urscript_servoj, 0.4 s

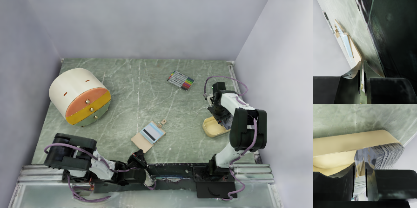R joints -4 94 56 -45 17 -29, 259 -386 45, 9 -29 -95, 39 -87 31, 16. L joints -98 93 16 27 -45 52, 105 44 11, 64 -55 -54, -39 37 -84, 3. Camera -180 10 948, 52 -4 -85, -1 -100 4
servoj([-0.0649, 1.6433, 0.9764, -0.7886, 0.2920, -0.5049]) # right
rq_move(208) # right
servoj([-1.7108, 1.6236, 0.2813, 0.4754, -0.7912, 0.9157]) # left
rq_move(247) # left

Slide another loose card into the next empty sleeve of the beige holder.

servoj([-0.0636, 1.6302, 0.9766, -0.7855, 0.2965, -0.5017]) # right
rq_move(212) # right
rq_move(255) # left
